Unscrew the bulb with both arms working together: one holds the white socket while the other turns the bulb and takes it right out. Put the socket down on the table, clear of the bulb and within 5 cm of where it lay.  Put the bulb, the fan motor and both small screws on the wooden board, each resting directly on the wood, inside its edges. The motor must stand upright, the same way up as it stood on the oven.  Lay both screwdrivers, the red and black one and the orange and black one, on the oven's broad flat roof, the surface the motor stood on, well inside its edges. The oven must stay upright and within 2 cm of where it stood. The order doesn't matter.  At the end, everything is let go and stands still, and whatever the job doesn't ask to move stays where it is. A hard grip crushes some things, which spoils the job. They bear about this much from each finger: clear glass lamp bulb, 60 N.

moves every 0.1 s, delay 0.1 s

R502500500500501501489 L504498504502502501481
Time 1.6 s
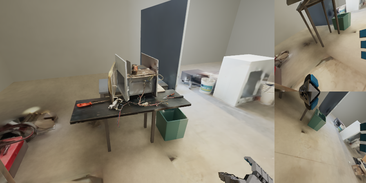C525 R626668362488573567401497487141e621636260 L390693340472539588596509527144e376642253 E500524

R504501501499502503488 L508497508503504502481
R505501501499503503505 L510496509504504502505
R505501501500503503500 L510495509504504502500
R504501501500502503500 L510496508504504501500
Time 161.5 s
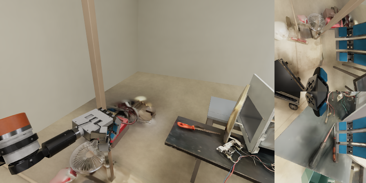C525 R710624303473596504450490414044e676599206 L467611355491599505504495600040e366583311 E500525

B520492500
B520492500
B520492500
B520492500
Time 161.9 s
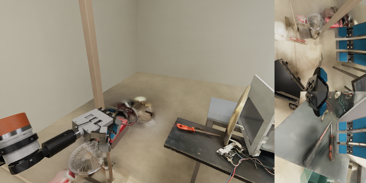C525 R711624304473596504451490413044e678599207 L468611354491599505503495600040e367583309 E500525

B520492500
B520492500
B520492500
B520492500
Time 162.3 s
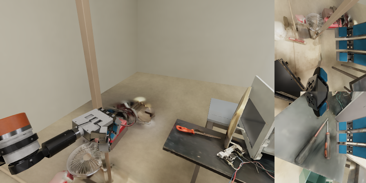C526 R711624302473596504450490414044e677600205 L469612355491599505505495600040e367583311 E500525

B520491500
B521491500
B516493500
B512496500
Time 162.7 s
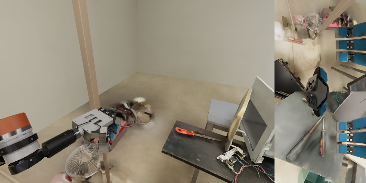C525 R713623303473596504451490413044e681599205 L471611352491599505503495600040e369582307 E500525

B507498500
hold
hold
hold
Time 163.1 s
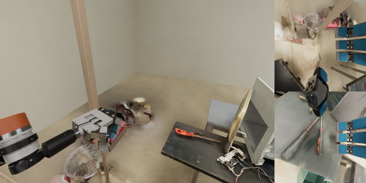C526 R712623302473596505450490414044e678599205 L470611355491599505505495600040e368582312 E500525

hold
R500500506499500501500
R499501512
R499501514500500501500
R499501512
R500501512500500501500
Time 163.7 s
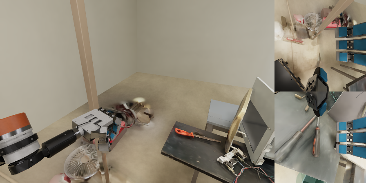C526 R712624306471596504450488414044e679599208 L470611355491599505505495600040e368582312 E500524

R500501513
R499501514500500501500
R499501512
R500502511500500501500
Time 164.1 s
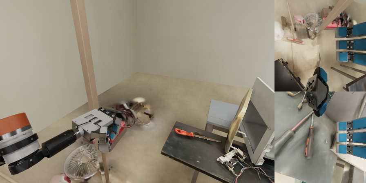C526 R711625312470595504450487414044e680600213 L470611355491599505505495600040e368582312 E500524

R500500500
R500500500
R500501502
hold
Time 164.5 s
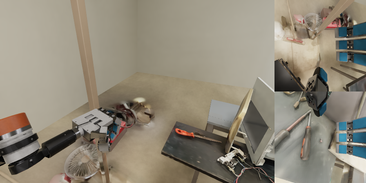C526 R711625313469595504450487414044e680600214 L470611355491599505505495600040e368582312 E500524

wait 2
B502495500
B502490500
B502485500
B501482500
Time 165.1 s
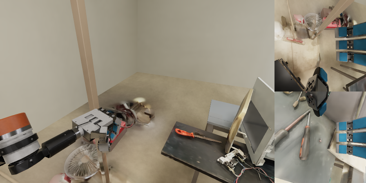C526 R712625313469595504450487414044e680600214 L470611355491599505505495600040e369582312 E500524

B500480500
B499479500
B499479500
B499479500
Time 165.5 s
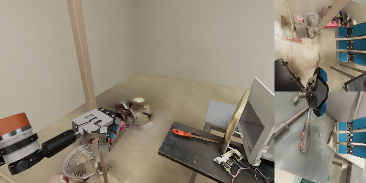C525 R712627318469595503452487413044e682602219 L469613354491599505503495600040e368584309 E500524

B500479500
B500479500
B500479500
B499478500
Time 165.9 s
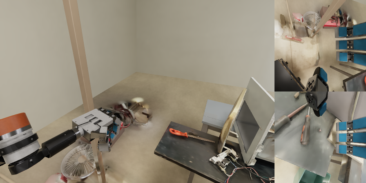C525 R711627316469595503451487414044e681602217 L469612355491599505504495600040e368584310 E500524

B499478500
B499478500
B499478500
B500479500
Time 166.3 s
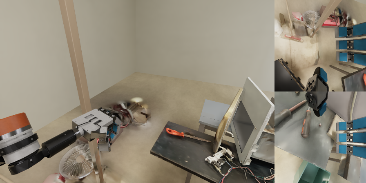C525 R713630315469595503452487413044e683605215 L471615353491599505503495600040e369587308 E500524

B500479500
B500479500
B499479500
B499479500
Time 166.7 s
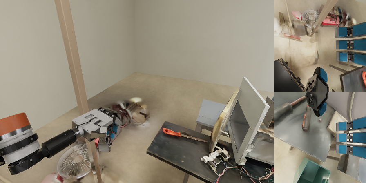C525 R711631320469595503452487413044e682606221 L469616357491599505503495600040e368588312 E500524

B499483500
B500488500
B500493500
hold
